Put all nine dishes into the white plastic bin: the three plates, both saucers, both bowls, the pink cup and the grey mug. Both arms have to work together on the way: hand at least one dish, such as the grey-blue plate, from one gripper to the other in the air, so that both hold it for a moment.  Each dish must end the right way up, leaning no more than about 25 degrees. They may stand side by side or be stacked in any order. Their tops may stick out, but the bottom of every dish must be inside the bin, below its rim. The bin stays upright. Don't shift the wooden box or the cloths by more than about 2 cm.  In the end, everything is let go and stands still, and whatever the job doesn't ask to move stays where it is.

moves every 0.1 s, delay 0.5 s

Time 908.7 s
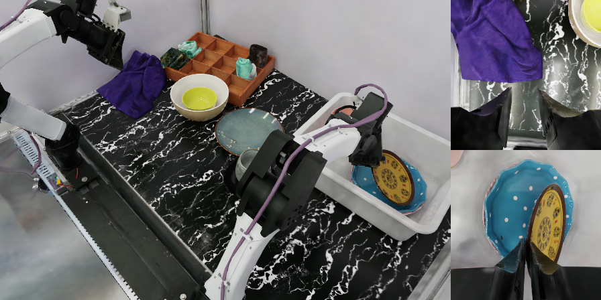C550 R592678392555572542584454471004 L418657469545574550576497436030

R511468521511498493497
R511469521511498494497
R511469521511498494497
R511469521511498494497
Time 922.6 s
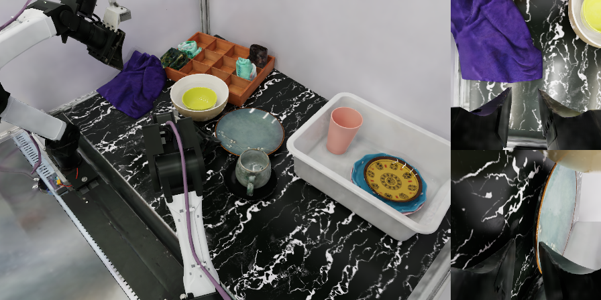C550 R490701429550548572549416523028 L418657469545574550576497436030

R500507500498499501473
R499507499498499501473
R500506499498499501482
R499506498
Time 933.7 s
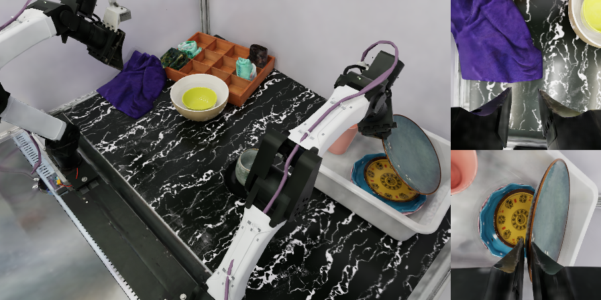C550 R594658398556572541583450474006 L418657469545574550576497436030

R481530511502499502496
R480543508500499505496
R478557505497499508496
R478558505496499510496
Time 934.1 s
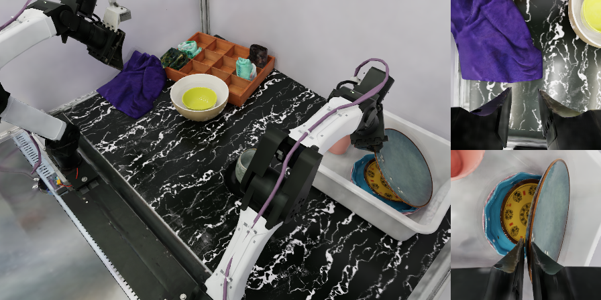C550 R591669397555574538583451475006 L418657469545574550576497436030

R476559503495499511496
R475561501495499513496
R475563499494499513496
R474565498493499514496
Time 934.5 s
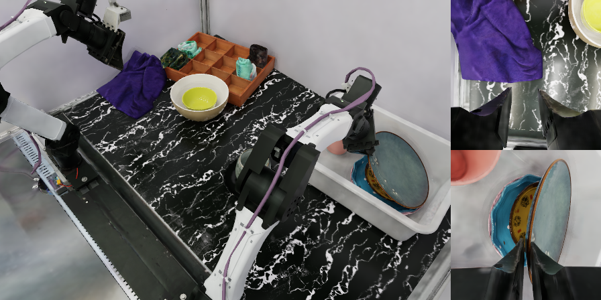C550 R590673398559571539581447474005 L418657469545574550576497436030

R474566497493499515496
R474568496493498516496
R474567496493498516496
R474566495492498516496
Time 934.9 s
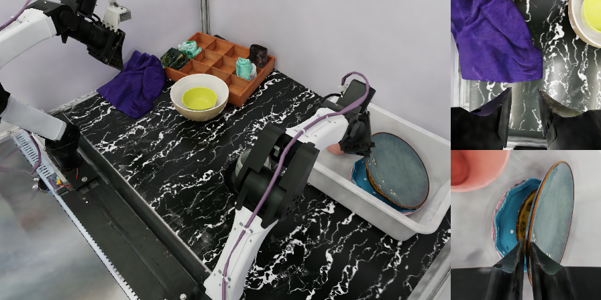C550 R589676400560569540580446473005 L418657469545574550576497436030

R472566495492498517496
R472565495492498517496
R473565495492498517518
R473565495492498517518
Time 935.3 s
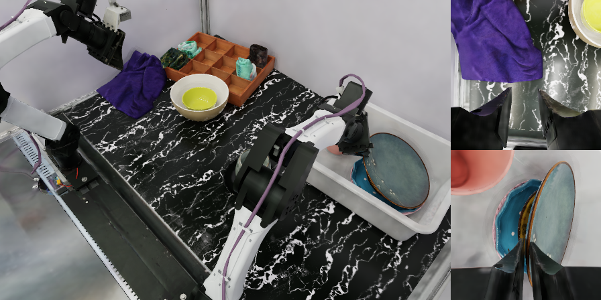C550 R589677401562568540579444473005 L418657469545574550576497436030

R473565494492498517516
R474560493491498516500
R476555493492498514500
R477553493492498514500
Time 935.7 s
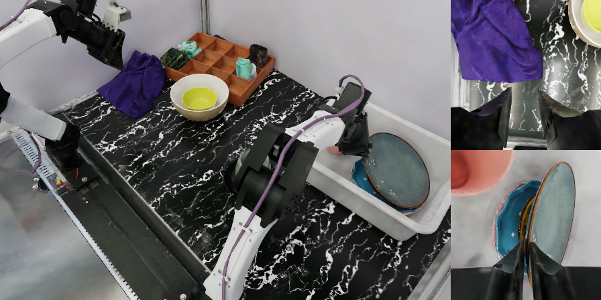C550 R589677401562568540578444472006 L418657469545574550576497436030

R477553493492498514500
R473533493493498513500
R468512493493498512500
R456498493493500513500
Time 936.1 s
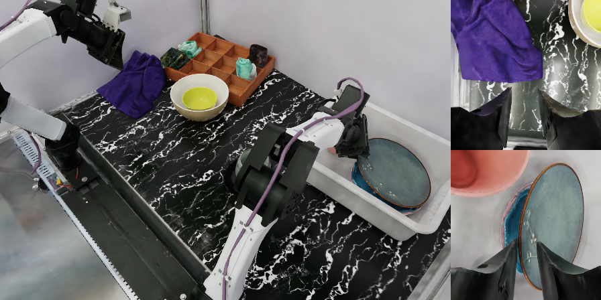C550 R588680402559569541580447473023 L418657469545574550576497436030

R447482493494502514500
R433470494497505514500
R422473490497508515500
R419499481493509519507
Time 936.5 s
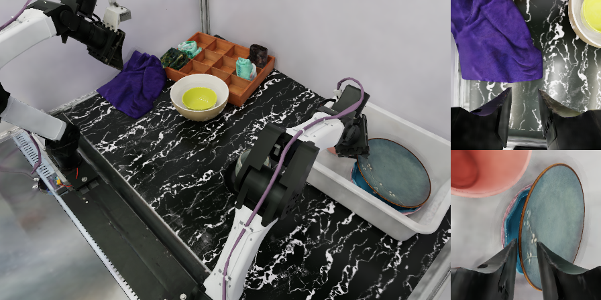C550 R587680401559570541581447473023 L418657469545574550576497436030

R423522476489510520507
R444539476487508519506
R447543474485508519500
R457544474485507517500
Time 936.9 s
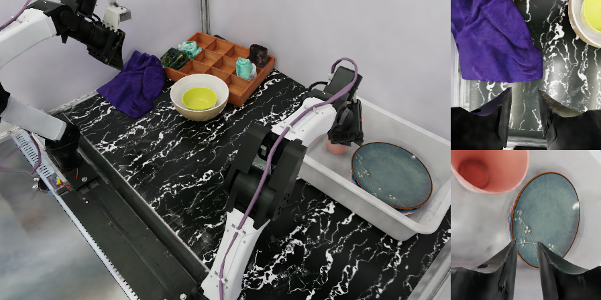C550 R578666403559569542581449470023 L418657469545574550576497436030

R449541474486507517500
R440535477487507516500
R433533477488507516500
R445535477487506515500
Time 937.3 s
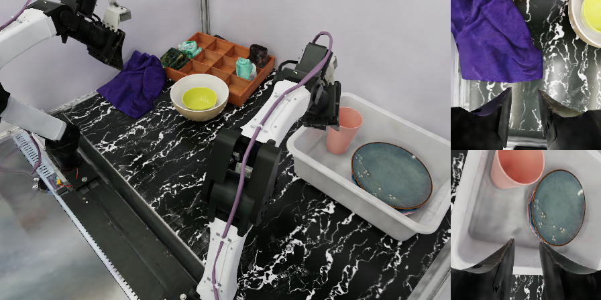C550 R562655403558569543581455463029 L418657469545574550576497436030

R447540474487507515500
R447544472486509514500
R440546471485510514500
R449544474485507513500
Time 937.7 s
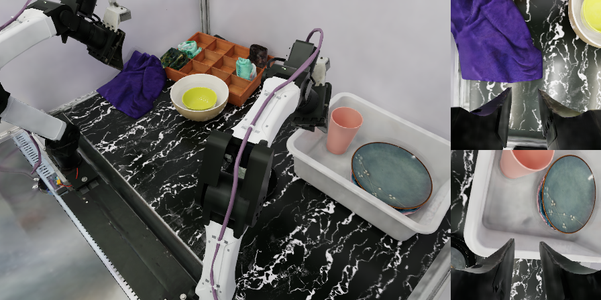C550 R553654402556572540581460458030 L418657469545574550576497436030

R463542476485505512500
R468547472484506511500
R465552470484508511500
R458554470484507511500
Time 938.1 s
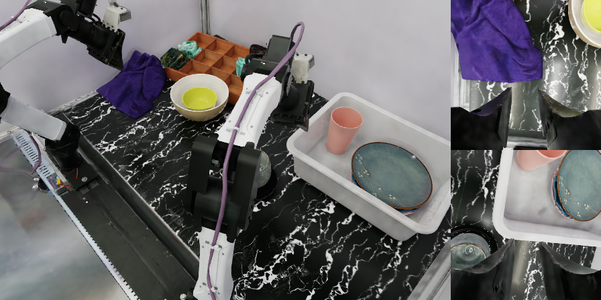C550 R541653401555574540581465453030 L418657469545574550576497436030

R459551473484506510500
R471550475485504509500
R483550474485504507500
R488552474484503507500
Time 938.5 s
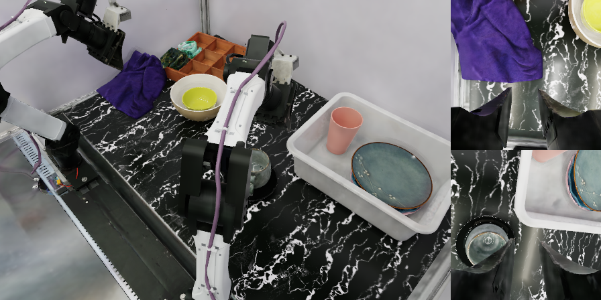C550 R532654401553575539581470449030 L418657469545574550576497436030

R490549478485503506500
R491545481487502506500
R491546481487502506500
R491548480486502506500
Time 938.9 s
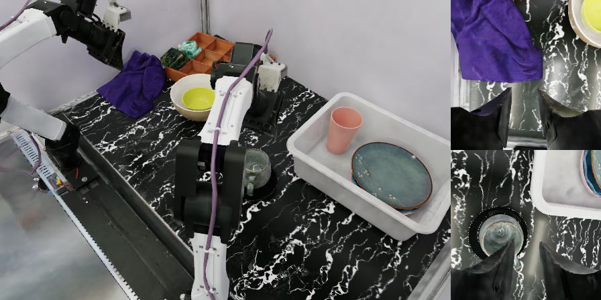C550 R524658400551577538580473447030 L418657469545574550576497436030

R491547479486502506500
R492544480486502506500
R491542479485501506500
R491540478485501506500
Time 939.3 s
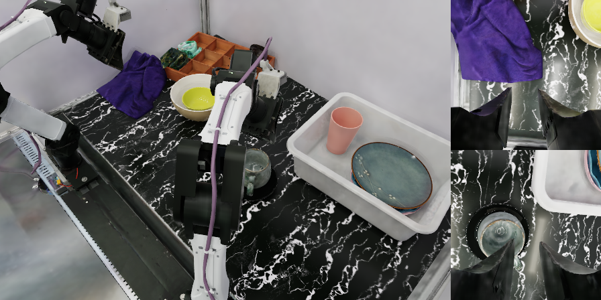C550 R524662400551578537580473446030 L418657469545574550576497436030

R491540477485501506500
R491540477484501506500
R491540476484501506500
R491540476484501506500
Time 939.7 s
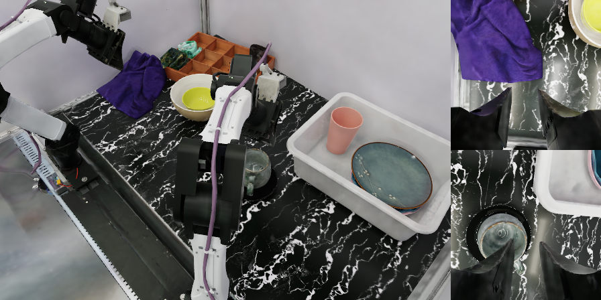C550 R524664400551577537580473446030 L418657469545574550576497436030

R491539476484501506500
R491539476484501506500
R491539476484501506500
R491539476484501506500
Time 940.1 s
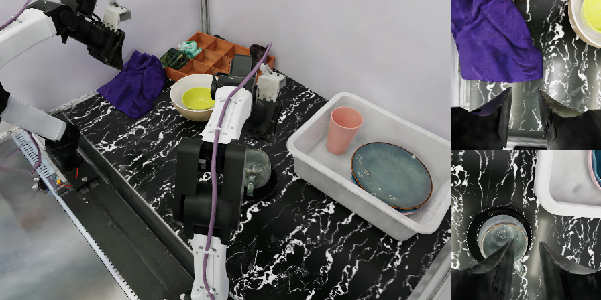C550 R524664401551577538580474445030 L418657469545574550576497436030

R491540476484501506500
R491537477485501506500
R492530481487501506500
R493523485489501505500
R493521486490501505500
R493521486490500505500
R493521487490500505500
R493521487490500505500
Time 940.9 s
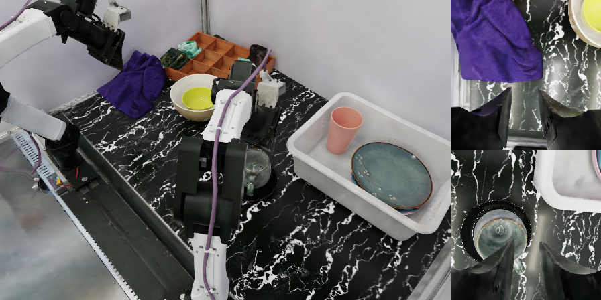C550 R524669398551579534580472446030 L418657469545574550576497436030

R493521487490500505500
R493521487490500505500
R493521487490500505500
R494519488491500504500
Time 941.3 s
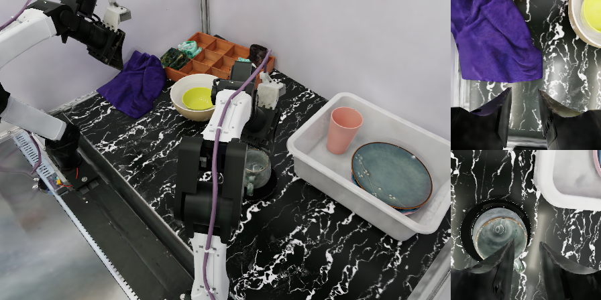C550 R524669398551580533579472446030 L418657469545574550576497436030

R495512490494500503500
R497506493497500502500
R498502495
R498502496
R499501496
R499501496
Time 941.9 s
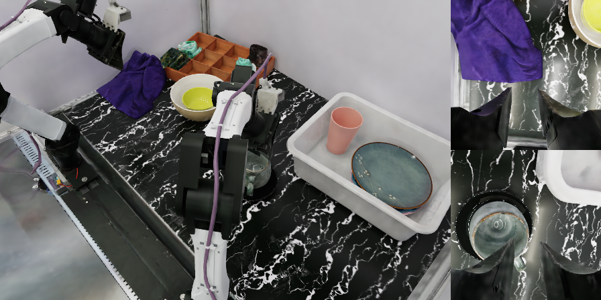C550 R523673396548583528580471448030 L418657469545574550576497436030

R502511496
R505522496
R507533495499499501500
R509536499
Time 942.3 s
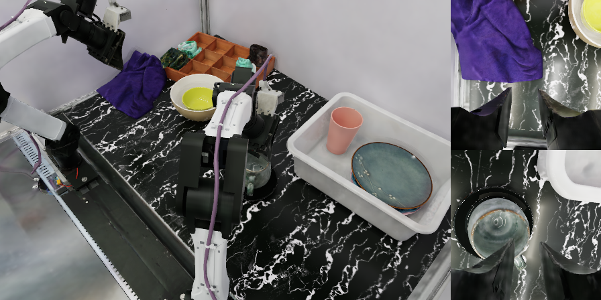C550 R522674395548584527580471448030 L418657469545574550576497436030

R509530503
R507523506503498499500
R505512508503497499500
R504505507502497499500
R503501505501497499471
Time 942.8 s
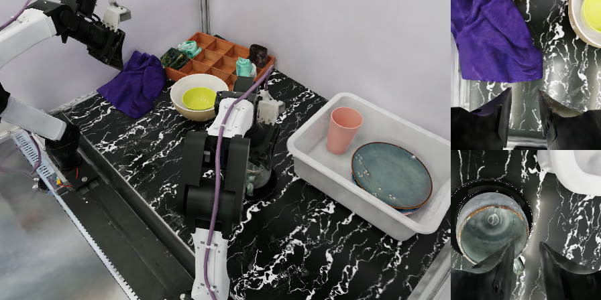C550 R523681392547585523580470448030 L418657469545574550576497436030

R503501503501498499471
R502501502500498499480
R501501501500498499495
R501501501500498499495
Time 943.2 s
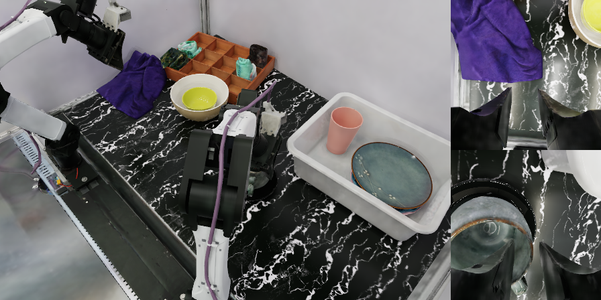C550 R525688392546585524580471447030 L418657469545574550576497436030

R501501501500498499495
R502483504503498498495
R503465506506498498495
R506446508507495499495
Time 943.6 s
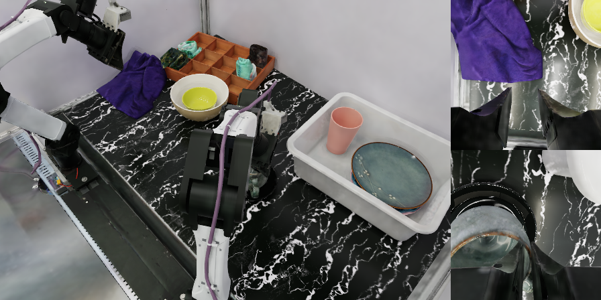C550 R525688393546585525580472448006 L418657469545574550576497436030

R509428510508492500495
R510430513510492500495
R513427514509489501495
R513432511505487503495
R519427510503484504495
R525422512504482504495
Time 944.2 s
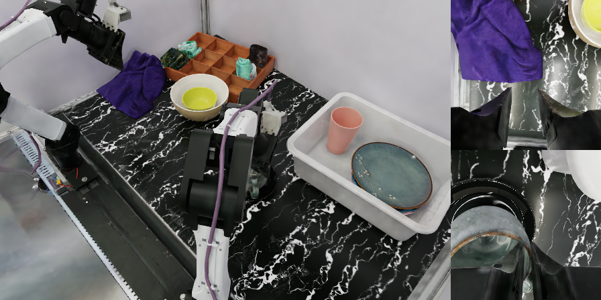C550 R525686392545586524581472449006 L418657469545574550576497436030

R534430511503481503495
R540440508501480502495
R541459506500480501495
R540473504499481499495
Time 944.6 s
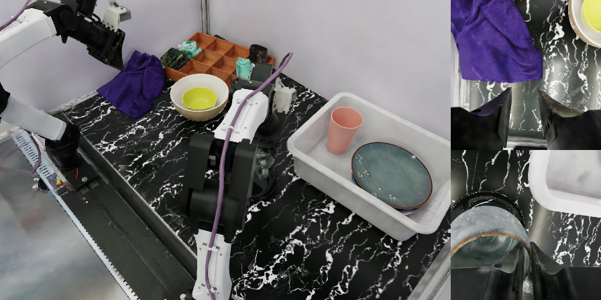C550 R529668396540586531585477453006 L418657469545574550576497436030

R536481503500482498495
R521484504501485498495
R523486507503485497495
R526490507504485496495
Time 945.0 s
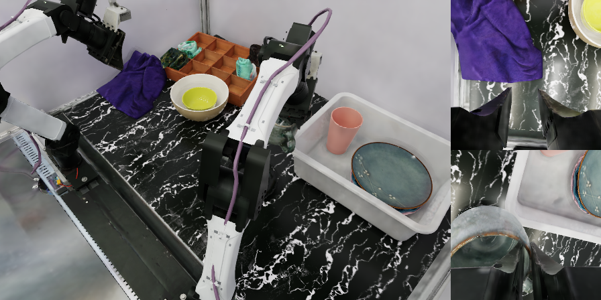C550 R543648400534585540591482462006 L418657469545574550576497436030

R535491509506485495495
R530492507506488495495
R529497509506487493495
R526500512507485492495
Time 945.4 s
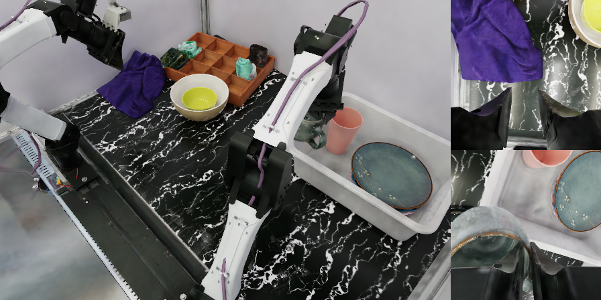C550 R556647401530587540594481472006 L418657469545574550576497436030

R525499517509484491495
R524500518510485490495
R522498519512486488495
R517503519511486489495
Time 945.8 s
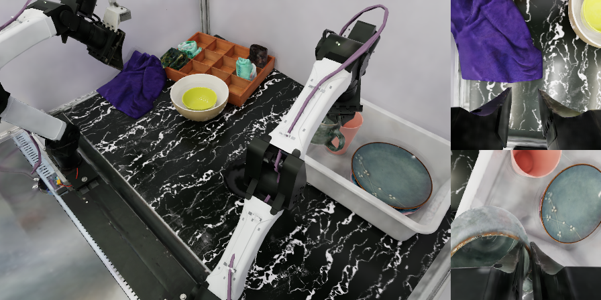C550 R566650401528586542596479479006 L418657469545574550576497436030

R511488518512488489495
R510484519513489489495
R509482518513490489495
R509483517513491490495
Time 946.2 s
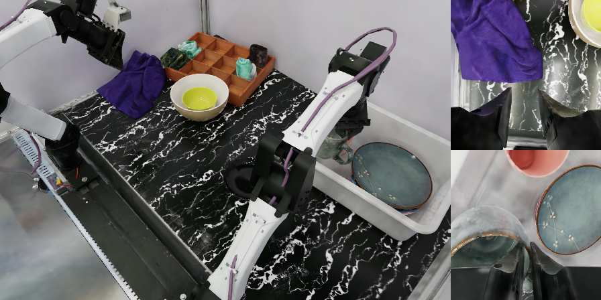C550 R572663401522589540598480490006 L418657469545574550576497436030

R509481517512492490495
R509478517512493490495
R507475516512493491495
R506473516512494491495
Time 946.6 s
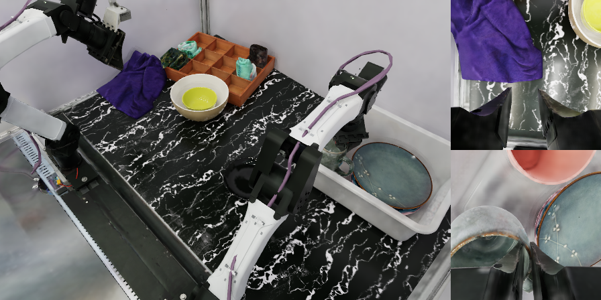C550 R574675402520590540598479498006 L418657469545574550576497436030

R506470515512494492495
R506468516512495492495
R505468515512495492495
R505469515511495492495
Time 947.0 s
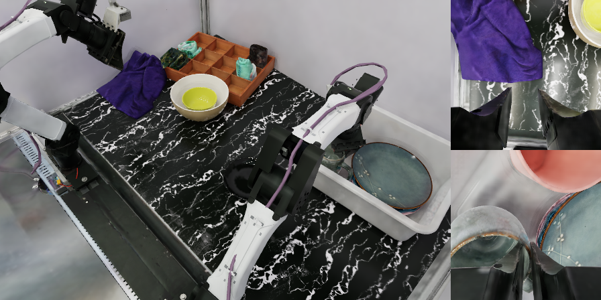C550 R575682402520589541598478501006 L418657469545574550576497436030

R504470514511495492495
R505465514511495492495
R505464515511495492495
R505461515511495492495
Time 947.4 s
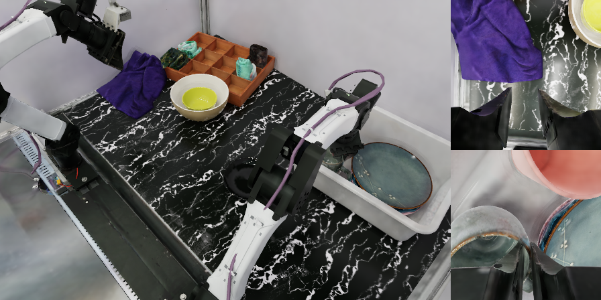C550 R575685403520589542597477503006 L418657469545574550576497436030

R504460514511496493495
R504461514511496493495
R504461514511496493495
R504461514511496493495
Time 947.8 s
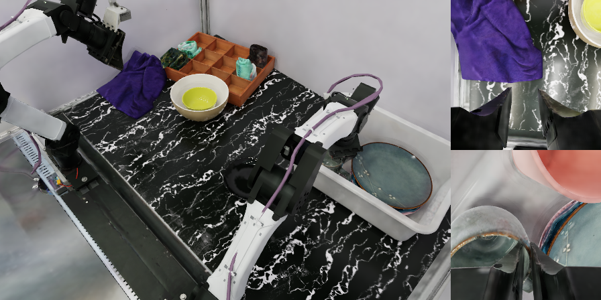C550 R575687403520589542597477503006 L418657469545574550576497436030

R504461513510496493495
R503461513510496493495
R504461513510496493495
R503461513510496493495
R504461513510496493495
R503461513510496493495
R504461513510496493495
R503461513510496493495
R504461513510496493495
R504461513510496493495
R503461513510496493495
R504461513510496493495
R504461513510496493495
R503461513510496493495
R503461513510496493495
R503461513510496493495
R504461513510496493495
R504461513510496493495
R503463513510496494495
R503466512509496494495
R503469512509497495495
R503469511509497495495
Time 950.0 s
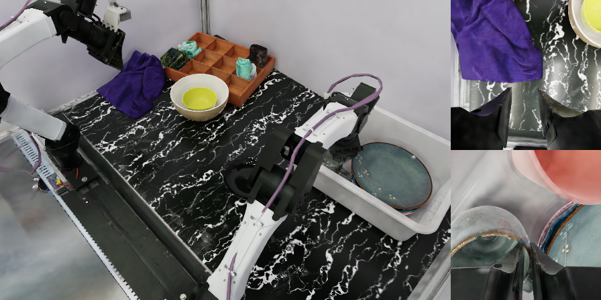C550 R575687403520588542597476504006 L418657469545574550576497436030

R503469511509497495495
R499469520512495493495
R494469528515493491495
R493484527513493493495
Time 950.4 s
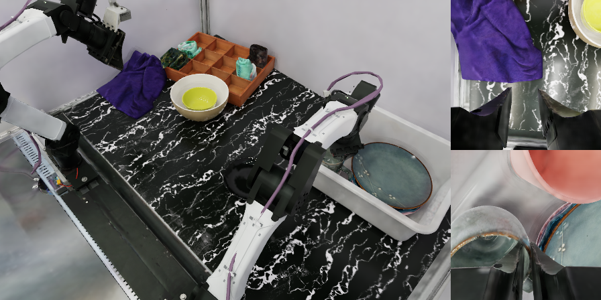C550 R575685404521587544597475504006 L418657469545574550576497436030

R494499523509494495495
R496498521508494496495
R499498516505496496495
R503499512503498495495
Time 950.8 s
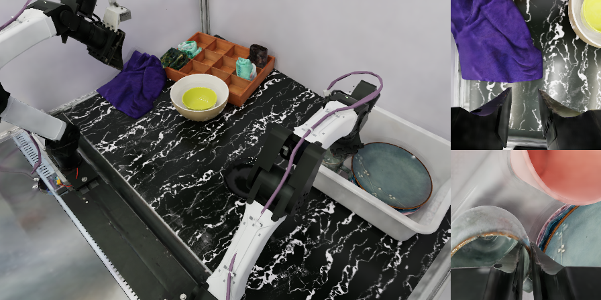C550 R575685404521587545597474504006 L418657469545574550576497436030

R503497511503498495495
R502497510503498496495
R501497510503498496515
R500497510503498497515
